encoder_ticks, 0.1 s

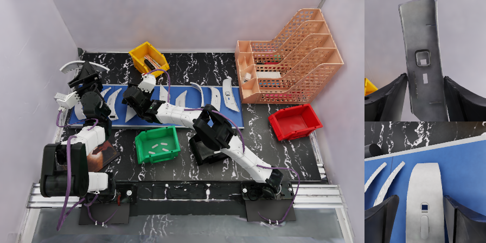R joints 59 149 121 -3 36 52, 419 238 68, 86 29 -41, 6 -87 -49, 57. L joints -1 74 27 58 -34 -82, 387 364 284, 81 56 16, -13 -11 99, 48. Camera -203 36 946, 49 -2 -87, -2 -100 1
2717,3743,3425,2015,2456,2645,57,2041,2891,2358,2713,1661,1121,48

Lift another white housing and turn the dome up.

2719,3740,3418,2017,2458,2644,58,2040,2891,2358,2714,1661,1119,5
